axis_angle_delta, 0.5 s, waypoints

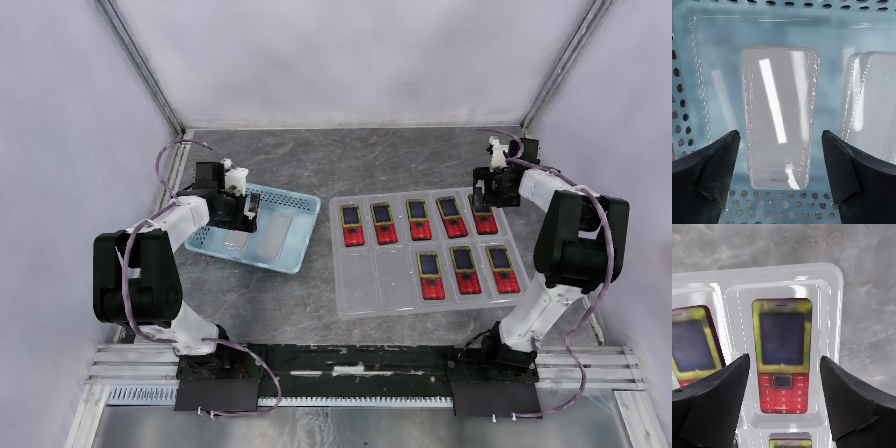R 422 -373 45, 50 1 -86, 0 -100 -1, 63. L 349 309 52, 47 -9 -88, -20 -98 0, 79. Camera -111 18 857, 50 3 -87, 1 -100 -3

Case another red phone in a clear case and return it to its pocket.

right position: -0.6 0.1 -1.5; rotation: 0.31 0.91 0.29 0.8; gripper: 6.4
left position: 0.0 0.0 0.1; rotation: -0.53 -0.78 -0.34 0.2; gripper: 8.0
